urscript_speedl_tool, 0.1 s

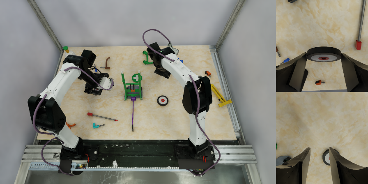R 128 813 572, 35 84 41, 83 -8 -56, 37. L -244 789 471, 37 93 -1, -31 12 -94, 69. Camera 946, -3 87 49, 100 4 0

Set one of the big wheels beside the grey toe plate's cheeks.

speedl(in_tool([0.000, 0.000, 0.000, 0.00, 0.00, 0.00]), a=5) # right
rq_move(149) # right
speedl(in_tool([0.050, -0.014, 0.024, 0.15, 0.68, -0.24]), a=5) # left
rq_move(91) # left
